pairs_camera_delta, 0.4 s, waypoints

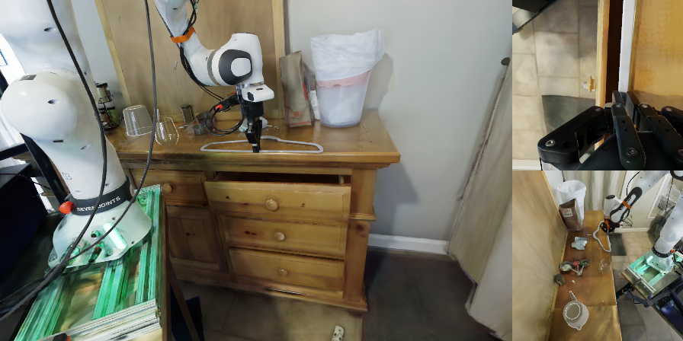R 1 -76 855, 10 89 45, 24 -46 85, 11. Camera 347, -11 -88 -46

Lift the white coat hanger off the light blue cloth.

position x=+19 y=-5 z=+11 rotation rx=+1.0 ry=+0.7 rz=-0.5 grip=-11
